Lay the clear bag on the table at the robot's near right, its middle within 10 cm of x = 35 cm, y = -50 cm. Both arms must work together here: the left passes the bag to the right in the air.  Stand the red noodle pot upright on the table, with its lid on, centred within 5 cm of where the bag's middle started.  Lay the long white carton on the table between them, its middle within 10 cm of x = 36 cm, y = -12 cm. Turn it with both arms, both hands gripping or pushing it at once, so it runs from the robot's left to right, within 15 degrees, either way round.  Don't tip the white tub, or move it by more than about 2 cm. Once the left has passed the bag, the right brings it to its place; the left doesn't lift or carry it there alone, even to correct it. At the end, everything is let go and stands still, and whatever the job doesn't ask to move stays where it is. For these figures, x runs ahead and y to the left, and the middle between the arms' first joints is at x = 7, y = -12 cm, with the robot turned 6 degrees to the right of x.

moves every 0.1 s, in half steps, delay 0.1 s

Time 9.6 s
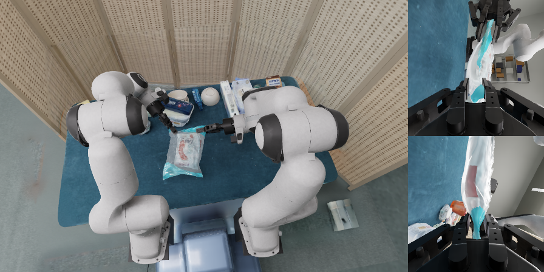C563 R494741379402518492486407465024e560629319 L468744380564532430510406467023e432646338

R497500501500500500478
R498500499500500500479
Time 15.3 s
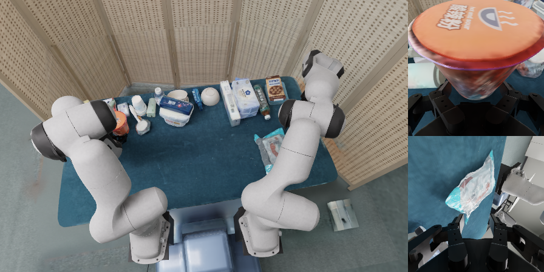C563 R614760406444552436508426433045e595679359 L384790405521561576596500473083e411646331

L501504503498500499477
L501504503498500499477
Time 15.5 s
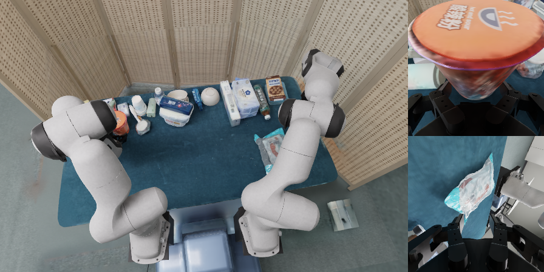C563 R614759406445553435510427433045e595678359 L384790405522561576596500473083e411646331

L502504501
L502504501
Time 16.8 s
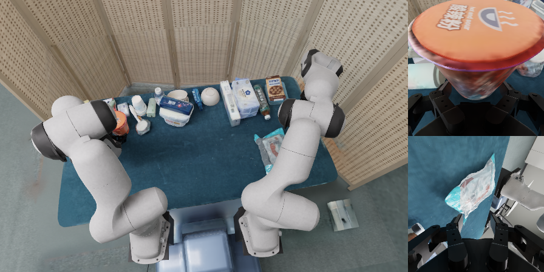C563 R613760406447554434515429431052e593677359 L384789403523562575596500471083e411645330

R435502509525460507518 L511472398503536499490
R433506508527456507510 L530490400502544496490
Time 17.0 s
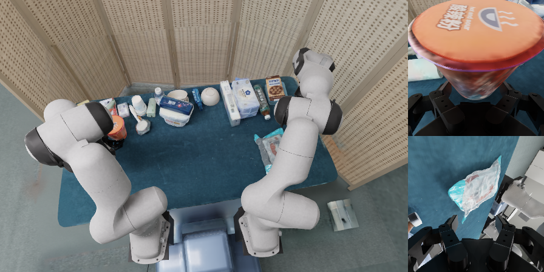C563 R607760408455558432526436428069e588672359 L384786393530562572592500461083e411642325

R436506507527458507500 L534494410503546499490
R439506506527458507500 L540490417503546499490
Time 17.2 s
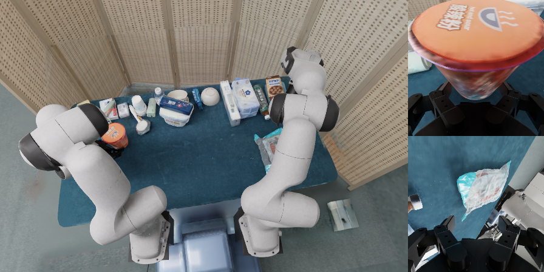C563 R599760409464564432540444427075e582666357 L387786383542562566584499446083e409641322

R438504508529458508500 L542490413503544499490
R436504507529458508500 L541488411503546499490
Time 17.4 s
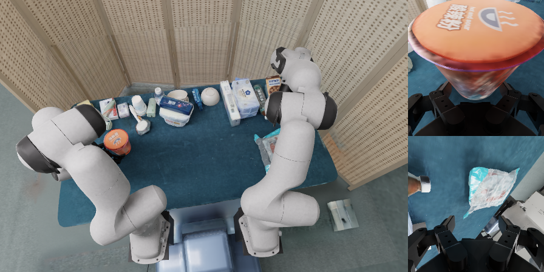C563 R593760411473570433553453430075e578660355 L391786374553562558574500433083e408641321

R436506507527458507500 L540490413501546498490
R438508508527458507500 L537488424501540498490
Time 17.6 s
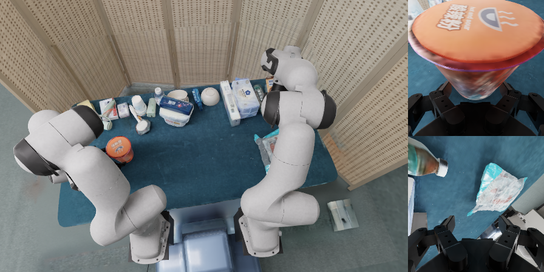C563 R586761412481576437566463435075e573654351 L396786365562562547561500421083e407640320

R438506508527458507500 L531490433503534499490
R438504508529458508500 L524498449503524499490
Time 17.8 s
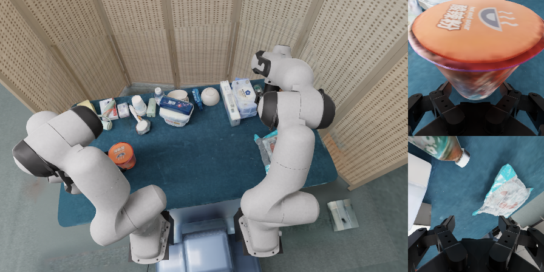C563 R579761414488581443577471443075e570650348 L399786357569562538549499413083e407640319

R436504507529458508500 L518504464501516498490
R436506507529458508500 L509512484503508499490
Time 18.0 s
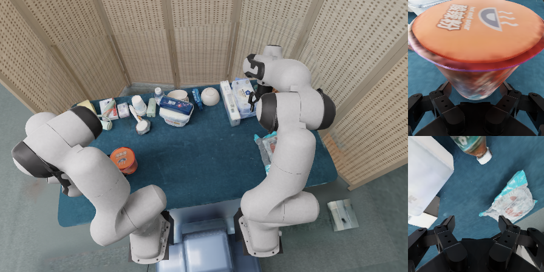C563 R572761415494587450586479454075e567646344 L401787352572562532541499409083e407640319

R436508507527458507500 L504518495
R437506510527458507500 L498512504
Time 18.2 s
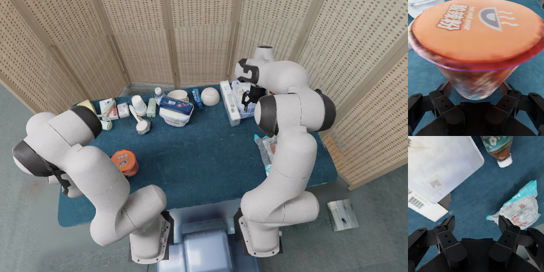C563 R565762417499591459593486467075e564642340 L402789350572562530539499408083e406641320

R437506510529458508500 L500506504
R437506510528458510500 L501502503502498501514
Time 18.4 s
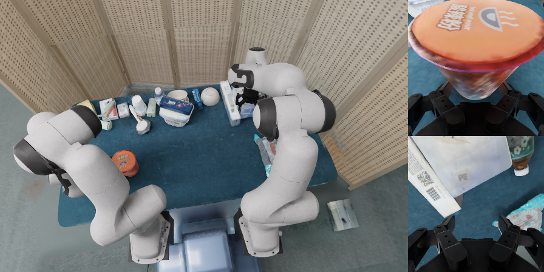C563 R558762419502595469598492482075e563639336 L402790351573562530539499408083e405642321

R438506508528458510500 L501504503
R451514507525462507500 L499504502
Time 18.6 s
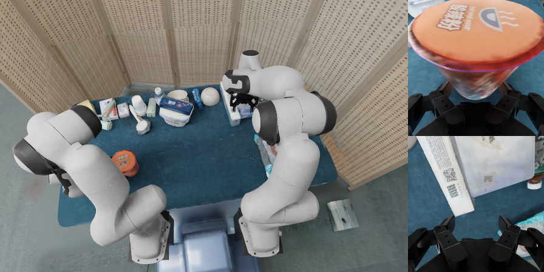C563 R551763420502598479600497497075e561637333 L402790351573562530539499408084e405642321

R463522504522468505500
R486532498515478504500
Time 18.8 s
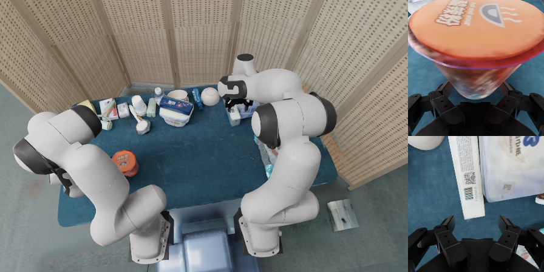C563 R545764422502599488599499511075e560636331 L402791351572562530539499408085e405642321

R498536499511484505500 L502496501
R505524498506492502500 L502496501
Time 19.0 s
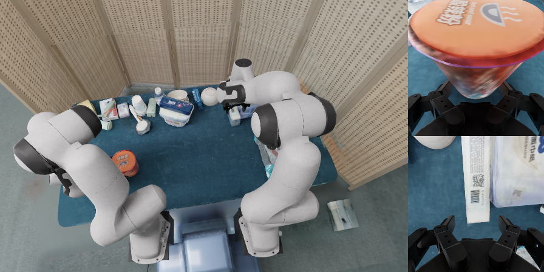C563 R544768422502600494598500519075e560636331 L402791351572562531539500408085e405642321

R503508499
R499496497
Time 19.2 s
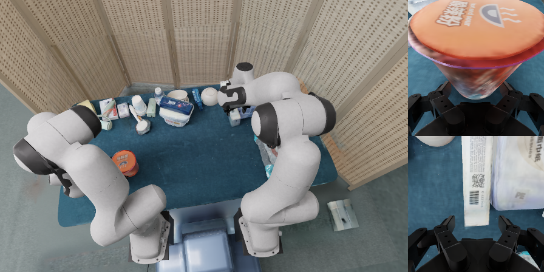C563 R544770422501600495598500521075e560636332 L402790351572562531539500408085e405642321

R500496496
R502500496
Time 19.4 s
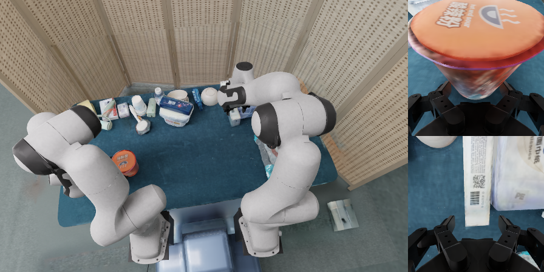C563 R544769422501600495598500521075e560636332 L402790351572562531539500408085e405642321

hold
hold
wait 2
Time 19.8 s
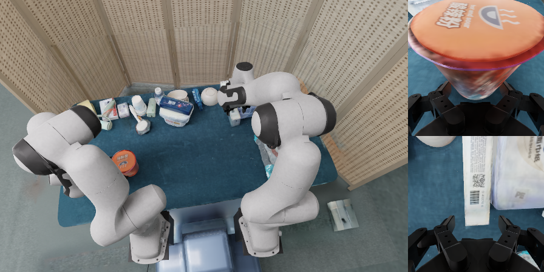C563 R544769421501600495598500521075e560636332 L402790351572562531540500408085e405642321

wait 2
R502528496 L474498489
R501556494 L447496477
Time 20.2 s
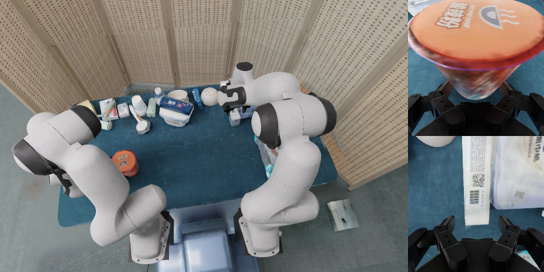C563 R544770421501600495598500521075e560636332 L402790351572562531540500408085e404642321

R500566496 L422486469498504499500
R499552502 L422482469498506499500
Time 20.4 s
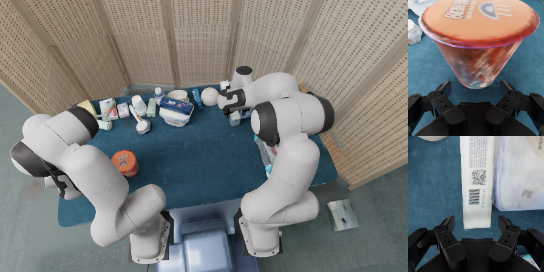C563 R545776420501600495598500521075e560638335 L395789348572562532540501408085e403642319

R500524504 L451450498495516511500
R501518503 L475422522494524519500
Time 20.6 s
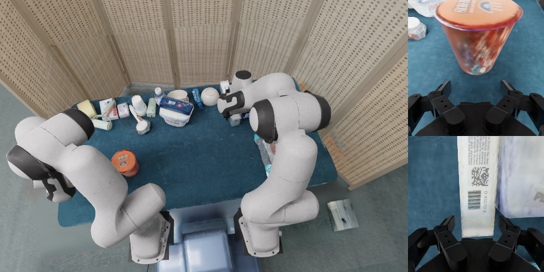C563 R545781420501600495598500521075e560640337 L387786346572563529537501407085e402642317

R499516502500502500460 L496400540492528523500
R499514502500502500460 L497406533492528523500
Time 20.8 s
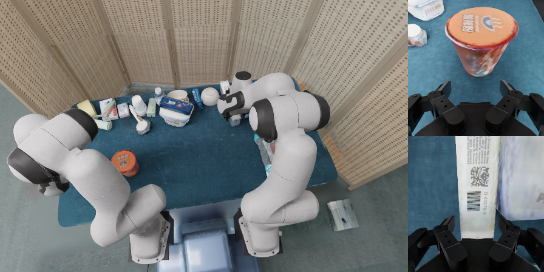C563 R545782420501600495598500521073e560641338 L386777350569569521527502404085e408636313

R499506502500500500460 L493422521491526522500
R499502502500498500460 L493422525491524520500
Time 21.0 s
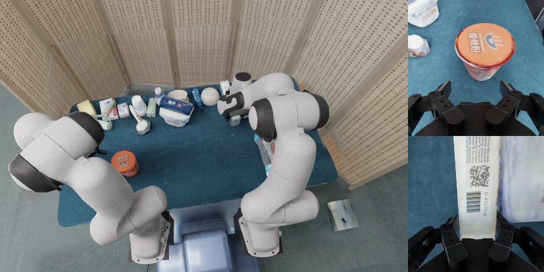C563 R545783420501600495598500520058e560641339 L385767353565575513517502402085e415631307

R501502503500500500460 L495440522494516515500
R499502502500500500460 L494460513495512511500
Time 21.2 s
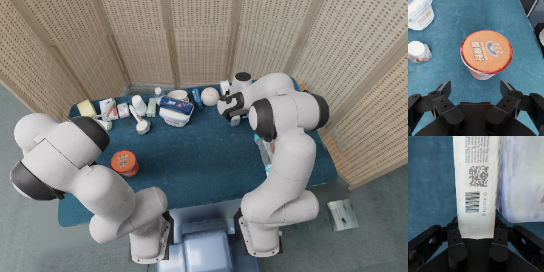C563 R545783420501600495598500520045e560641339 L384759356560580507509501400085e420628302

R499504502500500500460 L497488501498506506500
R499504502500500500460
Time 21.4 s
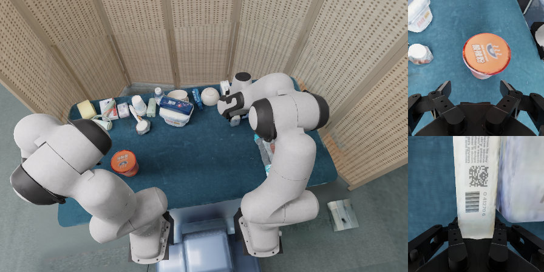C563 R545783420501600495598500520043e560641339 L384756357558582504506501400085e421627300

R499504502500500500460
R499504502
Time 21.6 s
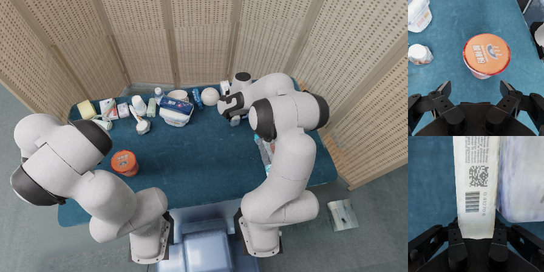C563 R545783420501600495598500520042e560641339 L384756357557582503505500400085e422627299

R499504502
R499504502
R499504502
R499504502
R499504502
R499504502
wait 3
R503488484 L532500516501510503490
R506472466 L563500530504518506490
R514470432 L603502549505528509494
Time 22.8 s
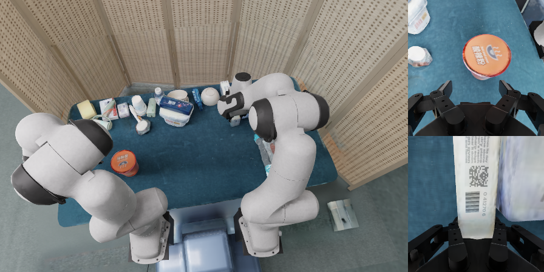C563 R545783418501600495598500520042e560640337 L388756359557582501500501400078e423627299

R517476416 L613502551509530510500
R518490408 L616502554509532510500
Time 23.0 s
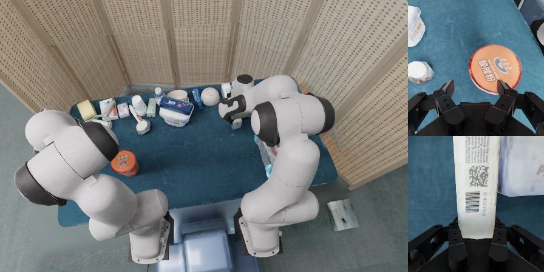C563 R547780411502600495598500520042e561636332 L399756365554584497489503401075e426626298

R517492409 L615502556509530510500
R504488410 L614500554507530509500
